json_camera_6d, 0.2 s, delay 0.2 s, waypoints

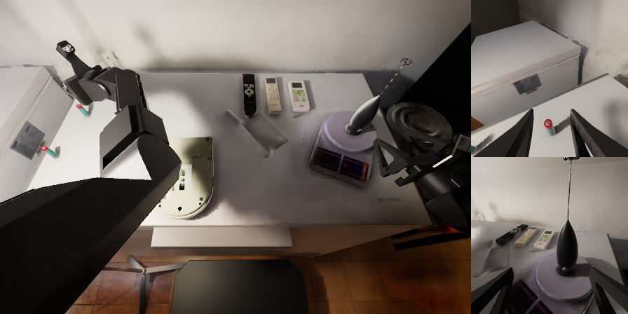R 349 -39 459, -33 -76 55, 94 -26 21, 83. L -455 -199 591, -89 -10 44, 38 -71 60, 39. Base. Camera 530, 0 -51 -86
{"right": {"position": [0.349, -0.039, 0.459], "rotation": [0.012, -0.589, -0.808, 0.943, -0.262, 0.205], "gripper": 0.083}, "left": {"position": [-0.455, -0.199, 0.591], "rotation": [-0.249, -0.701, -0.668, 0.379, -0.705, 0.600], "gripper": 0.039}, "base": [0.000, 0.000, 0.000]}

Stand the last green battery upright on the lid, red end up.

{"done": true}
